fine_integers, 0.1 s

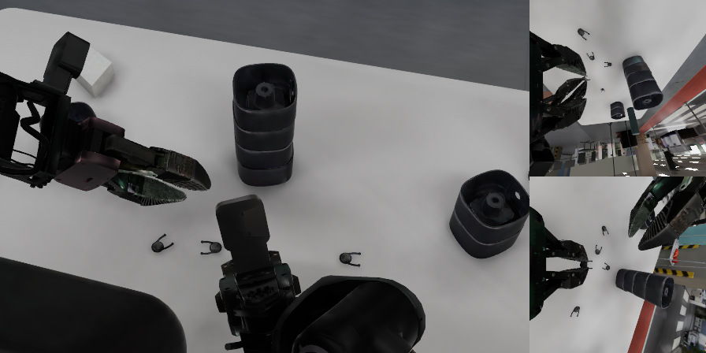R 451 -15 56, 67 26 -70, 44 -89 9, 10. L 480 61 146, 23 -75 -62, -4 -65 76, 51. Camera -13 -144 951, 55 13 -83, 23 -97 0
45098,-1510,5604,-27228,-6852,-11814,1022,47990,6072,14589,22562,717,2843,5118

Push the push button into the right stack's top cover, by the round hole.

42636,-1272,6170,-24484,-10547,-14593,0,42913,6927,12737,22302,4891,430,4090
